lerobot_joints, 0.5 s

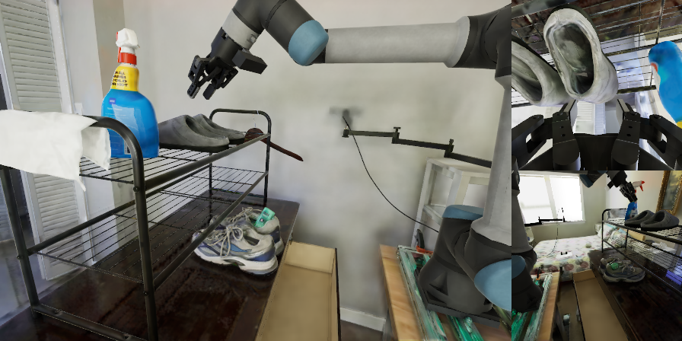R joints -177 -84 85 -132 -99 190, 667 128 467, 66 -12 -74, 18 98 0, 47. Camera 308 691 447, 33 -91 -26, -94 -35 5
{"j1.pos": -177.2, "j2.pos": -84.0, "j3.pos": 84.6, "j4.pos": -131.9, "j5.pos": -98.7, "j6.pos": 190.1, "grip.pos": 55}

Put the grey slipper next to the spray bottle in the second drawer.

{"j1.pos": -176.7, "j2.pos": -82.9, "j3.pos": 83.0, "j4.pos": -130.9, "j5.pos": -99.4, "j6.pos": 190.6, "grip.pos": 55}
